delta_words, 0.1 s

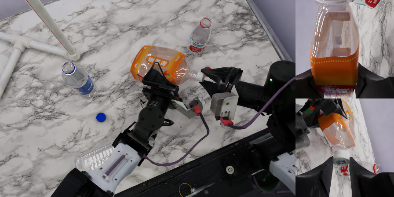R 147 603 202, -88 32 35, 1 -72 70, 29. L 35 658 240, 39 13 91, 27 93 -24, 43. Camera 777, 0 97 24, 100 0 0

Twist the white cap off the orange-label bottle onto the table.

R right 21 up 5 near 7 tipaway 6 ccw 3 tipright 3 close 29 L left 1 up 2 away 1 tipaway 0 close 43
